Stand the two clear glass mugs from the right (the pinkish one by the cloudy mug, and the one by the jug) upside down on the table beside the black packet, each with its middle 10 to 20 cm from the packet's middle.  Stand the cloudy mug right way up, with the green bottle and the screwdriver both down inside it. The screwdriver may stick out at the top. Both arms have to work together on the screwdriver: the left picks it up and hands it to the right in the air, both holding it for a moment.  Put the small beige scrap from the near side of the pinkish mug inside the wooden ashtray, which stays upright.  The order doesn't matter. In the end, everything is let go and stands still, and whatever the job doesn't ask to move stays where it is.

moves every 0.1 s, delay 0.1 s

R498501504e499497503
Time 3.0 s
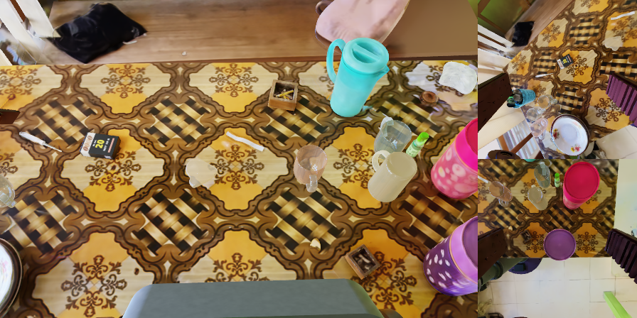C561 R620615316498595530600502502092e685595262 L407613338501584555581531450092e345614307

R495503514498501499500e496491511
R488507528496502498500e490483524
R480513541495502497500e485479538
R472523551494502496500e479479550
R463536558493501496500e472484561
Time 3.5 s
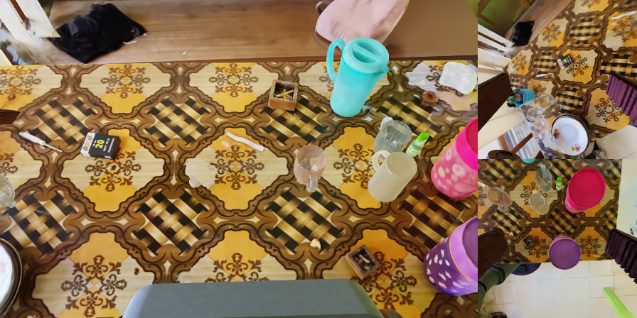C561 R612619331502597525600499499092e679590273 L407613338501584554581531450092e344614306

R455549560492500497500e466493570
R447563558492499497500e460505575
R440575551492498498500e455517576
R435584540492497499500e452530572
R432588528492496501500e451541565
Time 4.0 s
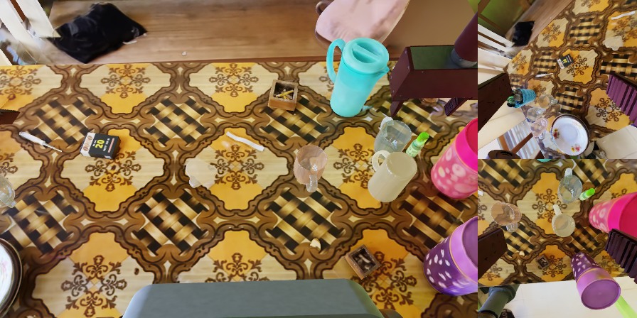C561 R578656362506599511600494501092e655593312 L407613338501584554581531450092e344614306

R432586514492495502500e452547554
R438579503493496502500e455547543
R447567496494497502500e462542531
R460549493495497502500e471533520
R478528494497498501500e484520510
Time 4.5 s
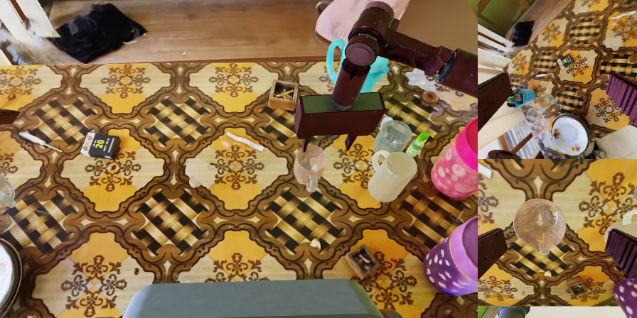C561 R546695363500600499600500508092e634613333 L407613338501584554581531450092e344614306

R493510497e494508503
hold
R503499500
R503499500
R503500501
R501500500
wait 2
R502505502
R503511503
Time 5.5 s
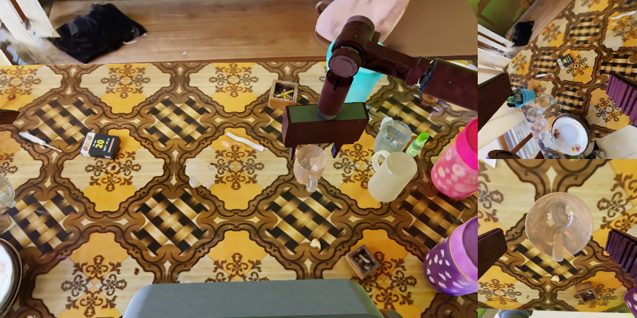C561 R545697363500600499600500508092e631618335 L407613338501584554581531450092e344614306

R502508501
R500509500
R500512500
R500512500
R500511500
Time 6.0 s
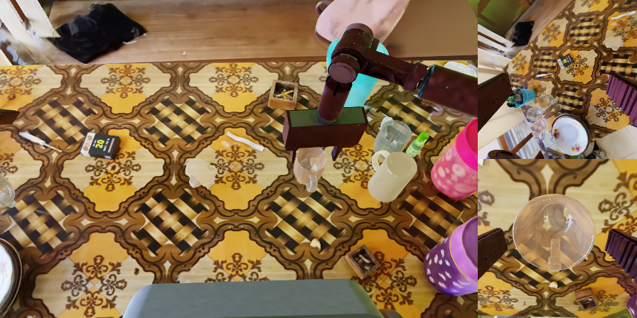C561 R545702364500600499600500508092e631620335 L407613338501584554581531450092e344614306

R500510499
R500509499
R500508500
R500506500
R500505500
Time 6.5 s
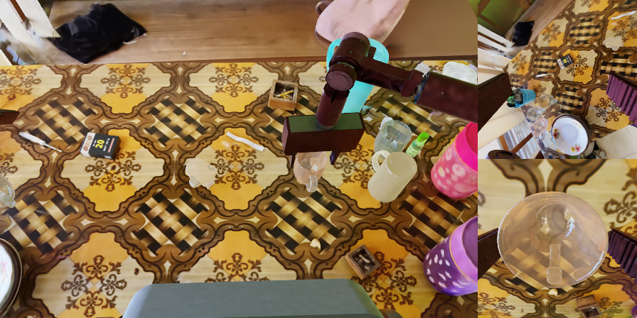C561 R545707364500600499600500508092e631622335 L407613338501584554581531450092e344614306

R500505500
R500503499
R500501499500500500494
R500500500500500500494
R500500500500500500489
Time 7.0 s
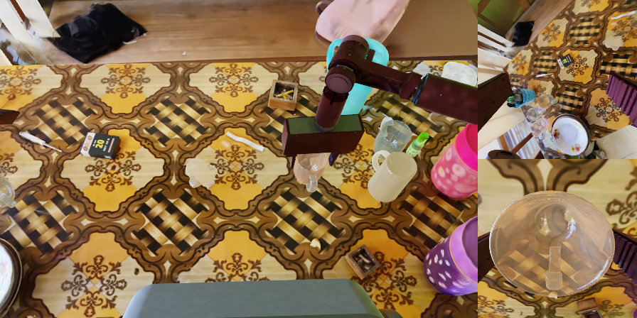C561 R545708364500600499600500508087e631623335 L407613338501584554581531450092e344614306

R499500500500500500489
R500500500500500500489
R500500500500500500489
R500500500500500500489
R500500500500500500489
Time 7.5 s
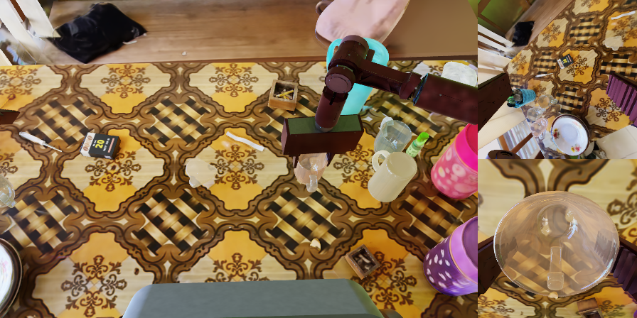C561 R545708364500600499600500508072e631623335 L407613338501584554581531450092e344614306

R500500500500500500494
R500500500500500500494
R500494500500500500494
R500488500500500500504
R500487500
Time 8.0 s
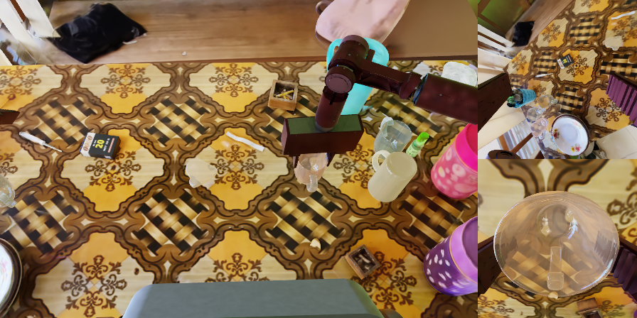C561 R545708364500600499600500508072e631623335 L407613338501584554581531450092e344614306

R500488500
R500494500
hold
hold
hold
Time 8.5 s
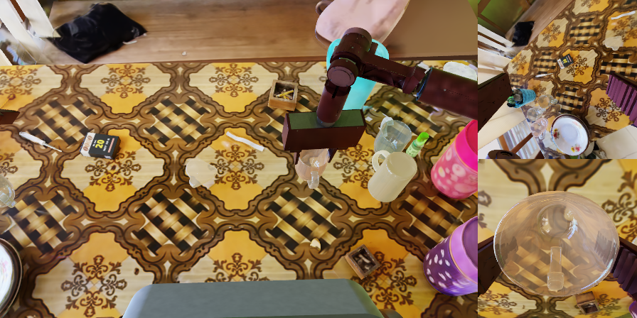C561 R545704364500600499600500508072e632621335 L407613338501584554581531450092e344614306

R496500498500499501500e500500500
R486499492497497506500e502502499
R474497484494495512500e506506498
R463493477492493518500e509509496
R454486473491492524500e512511495
R449476472491493528500e514512493
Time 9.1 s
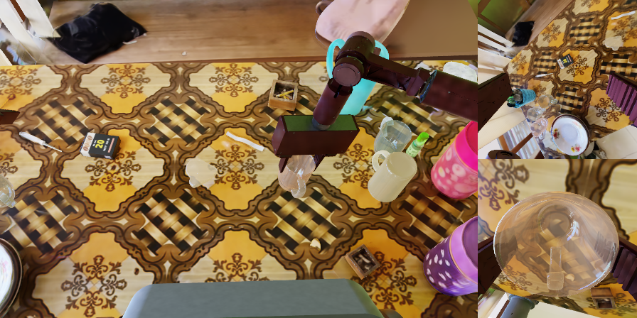C561 R533701355479597488596522516072e634623334 L407613338501584554581531450092e344614306

R446465474492494531500e515513492
R447453480493496534500e516514491
R452443489494499535500e516514490
R460436499495503534500e516514490
R470432510496506532500e516514489
